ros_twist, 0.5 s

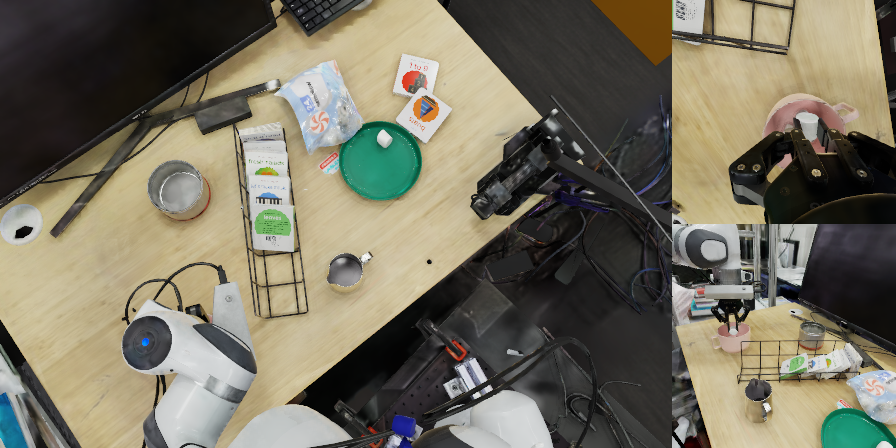R 487 210 110, -2 -2 -100, -87 50 1, 25. Camera 327 44 1170, 14 -15 -98, -71 -71 1

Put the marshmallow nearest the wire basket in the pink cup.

twist: {linear: {x: 0.000, y: 0.000, z: -0.038}, angular: {x: 0.00, y: 0.01, z: -0.02}}
gripper: {position: 0.025}
